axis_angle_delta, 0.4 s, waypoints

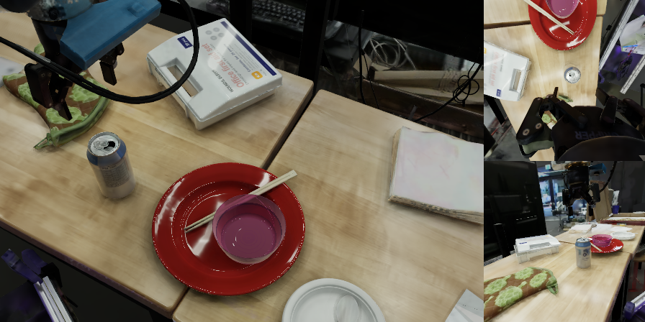R 289 295 218, -1 0 -100, -96 -29 1, 88. Camera 142 -252 719, 39 48 -78, 78 -63 0

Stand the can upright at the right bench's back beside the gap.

position: -0.4 -0.5 -14.5; rotation: 0.07 -0.21 -0.98 2.1
